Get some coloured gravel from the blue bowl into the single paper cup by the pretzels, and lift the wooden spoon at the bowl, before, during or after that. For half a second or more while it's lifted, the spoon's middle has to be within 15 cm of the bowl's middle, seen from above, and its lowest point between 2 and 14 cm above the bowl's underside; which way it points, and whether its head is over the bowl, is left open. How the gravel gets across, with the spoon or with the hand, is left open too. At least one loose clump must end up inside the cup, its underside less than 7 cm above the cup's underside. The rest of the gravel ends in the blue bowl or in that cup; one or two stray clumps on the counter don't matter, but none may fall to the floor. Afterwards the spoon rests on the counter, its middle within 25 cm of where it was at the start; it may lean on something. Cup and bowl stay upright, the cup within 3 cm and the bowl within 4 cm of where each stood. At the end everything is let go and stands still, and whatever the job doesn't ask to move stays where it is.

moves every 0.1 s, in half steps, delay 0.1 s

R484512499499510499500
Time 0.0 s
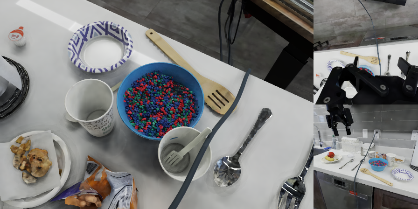C563 R564566363485599502575513435089e665507440

R470524496499522499500
R448540493497536497495
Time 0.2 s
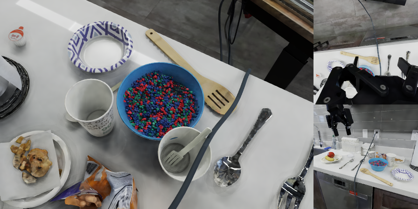C563 R563567363485599502573512433089e664506439

R431552491497546497495
R422560488496552496493
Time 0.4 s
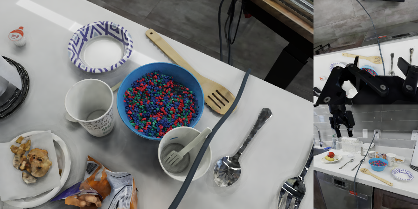C563 R561569363486599503568512427085e663505438

R418562486496554496500
R418558484496556496494
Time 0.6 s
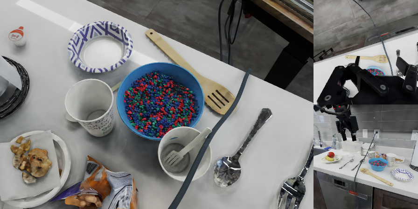C563 R554575363487599504555511417080e659503432

R418554481494556494500
R419552479493558496494
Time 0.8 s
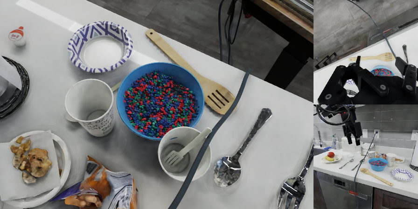C563 R548580362488599505544509411077e654501428

R418552478493558496500
R418554478493558496495
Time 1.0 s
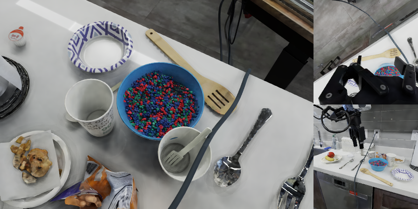C563 R544583362489599505534508406075e651500425

R419554476494556494500
R419554476494556494495
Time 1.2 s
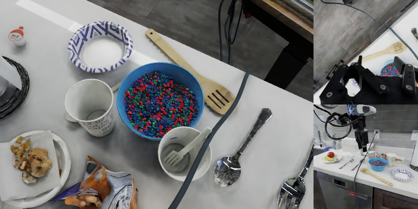C563 R537588361491599505517506402071e644499420

R416554476494556494500
R416556476494558494494
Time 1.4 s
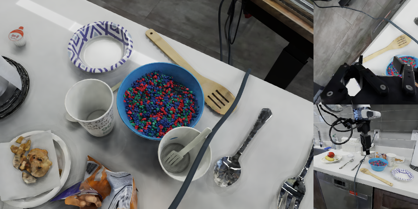C563 R533592360492600505507506400070e639499417

R419560476493558496500
R422564476493558496494
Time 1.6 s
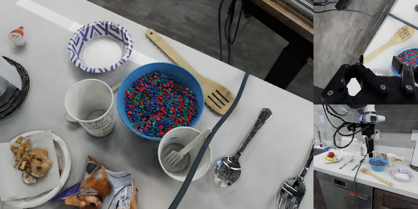C563 R527596360493600505493505400066e633499414

R425568476493556496500
R431572479493556496494
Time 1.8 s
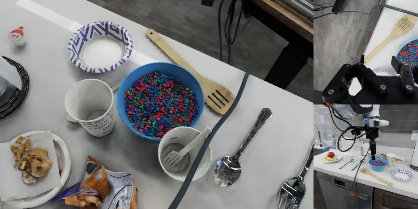C563 R521602359495600505476503403062e626500410

R435574481493556496500
R442580482493558493493
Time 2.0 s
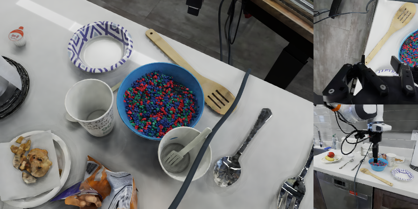C563 R516608358496600504463502407058e620501407

R449584483493558493500
R456588485493558496495
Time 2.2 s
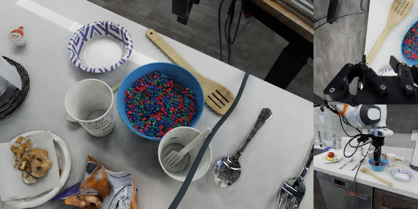C563 R513614357498600503450502413055e615503405

R462586488493556496500
R473564490494542497500
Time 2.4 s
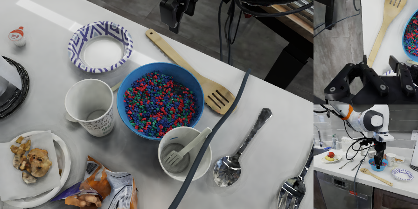C563 R511621356499600502439501421053e610505402

R480554492494534497500
R486546492494530497500
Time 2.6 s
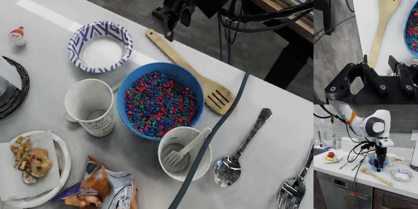C563 R510625356499600502434501425053e608506401

R490542493494528497500
R493538493496524499500
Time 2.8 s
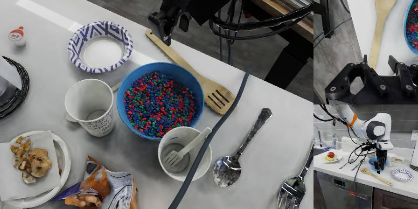C563 R509629356500600501428501431053e605508400

R494528494496518499500
R496524496499512499500
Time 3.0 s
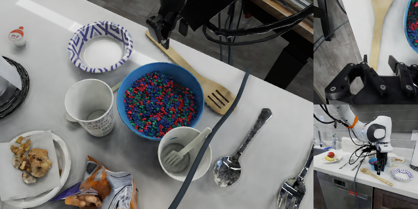C563 R508632356500600501425500434053e604508399

R499520496499508499500
R499518496
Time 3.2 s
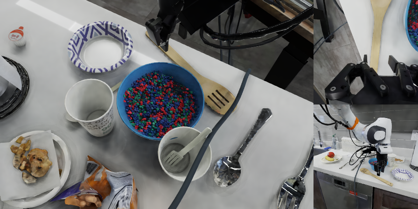C563 R508633356500600501424501435053e603509399

R497520494
R499520496
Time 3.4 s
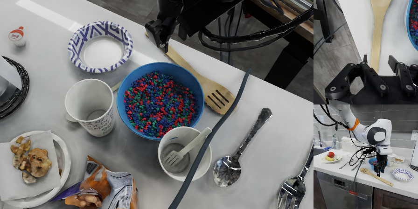C563 R508634356500600501423501436053e602509399

R499522496
R499516496
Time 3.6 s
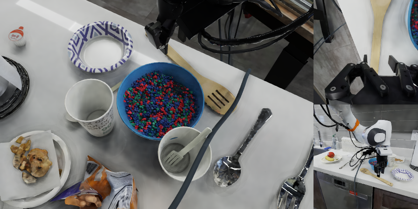C563 R508636356500600501423501436053e601510398

R500510497
R500504497
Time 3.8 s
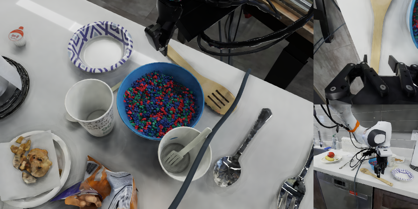C563 R508637356500600501423501436053e601510398

hold
hold
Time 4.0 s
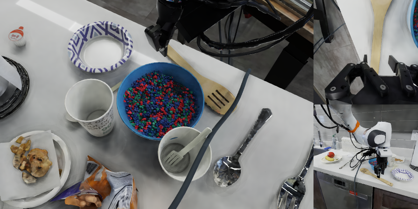C563 R508637356500600501423501436053e601510398

hold
R501500496
R501500496
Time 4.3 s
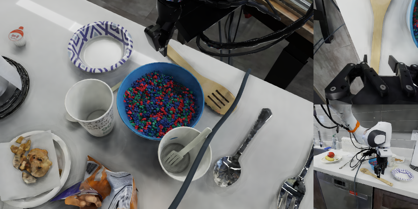C563 R508637356501600500423501436053e601510398

hold
hold
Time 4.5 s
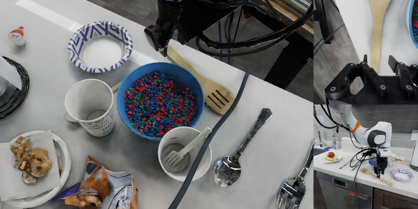C563 R508637355501600500422501437053e601510398

hold
hold
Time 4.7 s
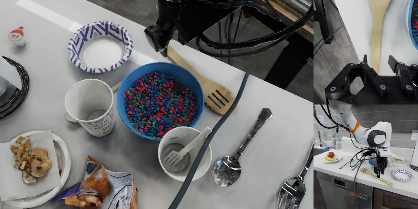C563 R508637355501600500422500437053e601510398

hold
R499506501
R499512501499498501500
R499514501
R500518503
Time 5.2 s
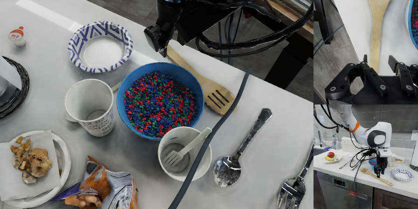C563 R507638355500600500422500437053e600510398

R501520504
R503518506
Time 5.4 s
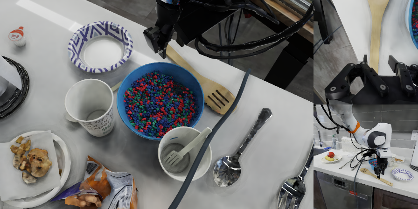C563 R507639355500600500422500437053e600511397

R504520504
R504520504
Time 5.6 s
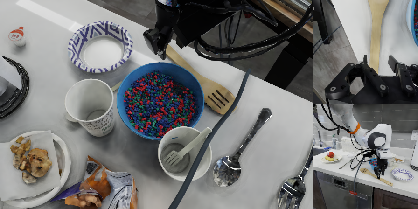C563 R507640355500600500422500437053e599511397

R504520504
R504520504
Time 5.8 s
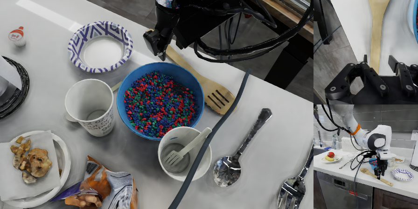C563 R507641355500600500422500437053e599512397

R504518504
R506518503
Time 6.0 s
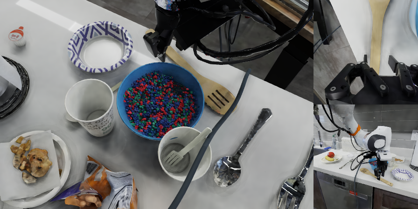C563 R507643355500600500422500437053e598512396

R506516503
R506516503
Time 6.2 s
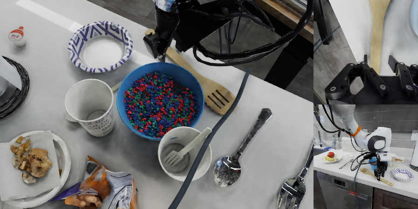C563 R507644355500600500422500437053e597513396

R506518503
R506518503
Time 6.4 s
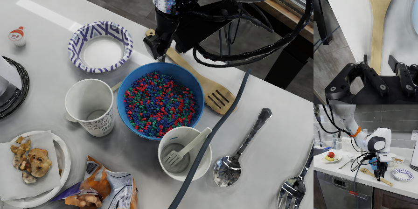C563 R507645355500600500422500437053e597513396

R506520503
R500500500500500500500
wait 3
R500498500
R500496500
R500496500500500500460
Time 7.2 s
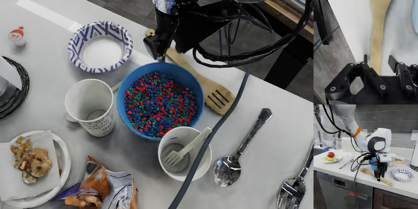C563 R507645355500600500422500437053e597513396

R500496500500500500460
R500496500500500500460
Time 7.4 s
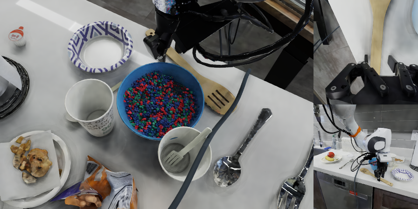C563 R507644355500600500422500438045e597513396

R503500500500500500461
R504502499500500500471
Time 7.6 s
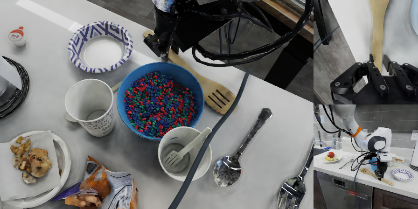C563 R506644355500600500422499438024e597513396

R504502499500500500476
R503502500500500500476
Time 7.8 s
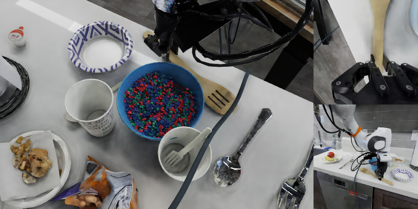C563 R507644355499600500422499438024e597513396

R504502501500500500476
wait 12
R494488509500496500490
R485474516500490500490
R470452521500484500490
R461428526500478500490
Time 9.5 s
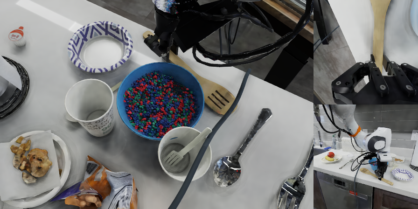C563 R506644355499600500423499437024e597513396

R465418521500478497490
R475418514500480497490
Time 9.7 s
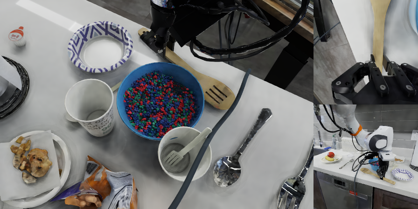C563 R503640357498600499426498433024e598512397

R486436509500484497490
R496456504501488496490
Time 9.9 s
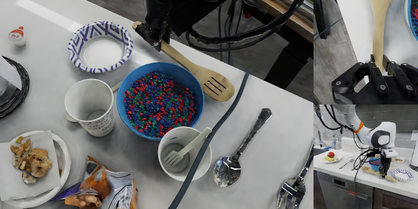C563 R501635358498600499428498430024e598511398

R500472506501492496490
R500480506501494496490
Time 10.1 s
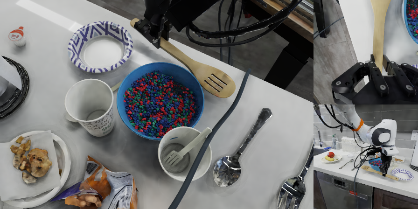C563 R501634358498600499429498430024e599511398

R500480506501494496490
R500480506500494497490
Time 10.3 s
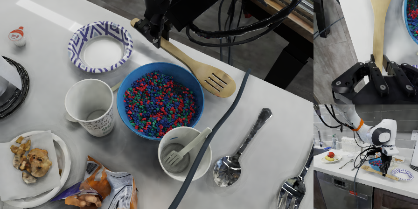C563 R501634358499600499429499429024e599511398

R499480504
R499484504
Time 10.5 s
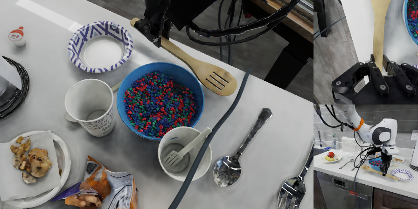C563 R501633358499600500430499428024e599511398

R501490501
R503496500
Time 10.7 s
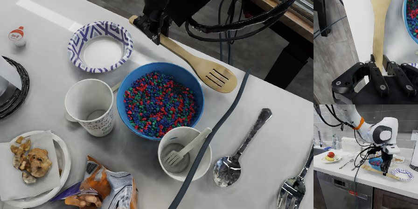C563 R501631359500600500431499428024e599511399

hold
R503504497
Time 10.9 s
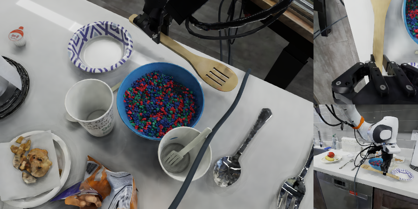C563 R501631359500600499431499428024e600511399

R501504499
R500504500
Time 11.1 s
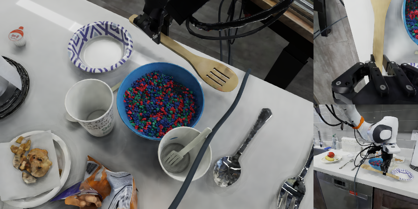C563 R501631358500600499431499427024e600511399

R501504501
R501504501
R501504501
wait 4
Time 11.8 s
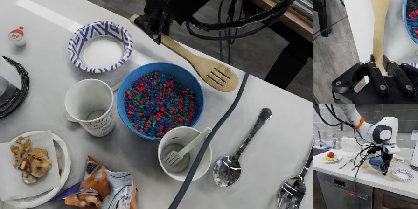C563 R501632359500600499431500428024e600511399

hold
R499514501
R500528506501502501490
R499542504
R496550501
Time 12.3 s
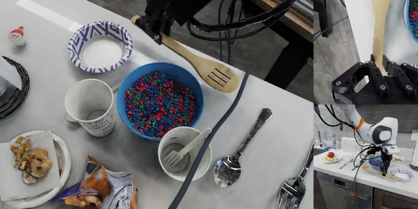C563 R502633359501600499431500428024e599511399

R492550500
R490544499
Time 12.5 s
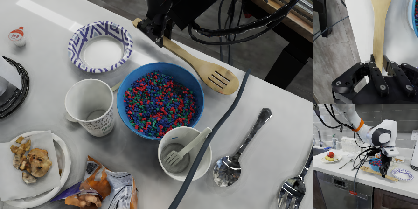C563 R502636359501600500431500428024e598511399

R489532497
R489526497
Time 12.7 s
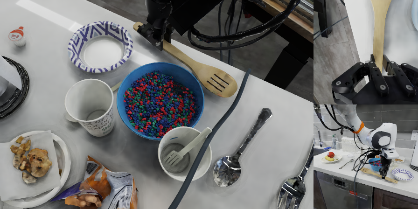C563 R502639359501600500431500428024e597512398

R490524496
R490524496
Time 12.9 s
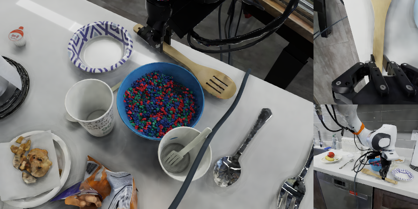C563 R502641359501600500431500428024e596513398

R491526497
R491526497
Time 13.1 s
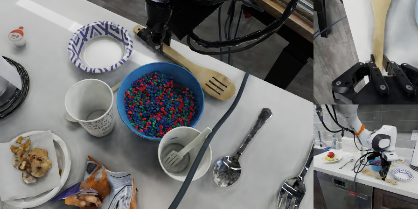C563 R502642359501600500431500428024e596513397

R491520497
R493514496
